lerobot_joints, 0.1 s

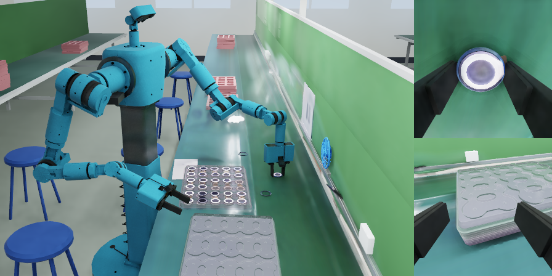R joints 69 -90 74 116 -30 -29 -152, 384 -406 137, 94 3 -35, 1 -100 -4, 72. L joints -131 -95 128 -50 -21 87 26, 602 284 -2, 0 0 -100, -84 -53 0, 49. Camera 938 -1680 900, -32 88 -34, 94 34 0
{"right_j1.pos": 69.3, "right_j2.pos": -90.0, "right_j3.pos": 74.5, "right_j4.pos": 116.3, "right_j5.pos": -29.9, "right_j6.pos": -28.9, "right_j7.pos": -152.0, "right_grip.pos": 100, "left_j1.pos": -131.2, "left_j2.pos": -95.0, "left_j3.pos": 128.0, "left_j4.pos": -50.2, "left_j5.pos": -20.8, "left_j6.pos": 87.4, "left_j7.pos": 25.7, "left_grip.pos": 68}

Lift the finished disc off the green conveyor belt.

{"right_j1.pos": 69.3, "right_j2.pos": -90.3, "right_j3.pos": 74.2, "right_j4.pos": 116.5, "right_j5.pos": -30.1, "right_j6.pos": -29.2, "right_j7.pos": -152.1, "right_grip.pos": 100, "left_j1.pos": -131.4, "left_j2.pos": -94.9, "left_j3.pos": 127.9, "left_j4.pos": -50.7, "left_j5.pos": -20.9, "left_j6.pos": 88.0, "left_j7.pos": 25.6, "left_grip.pos": 62}
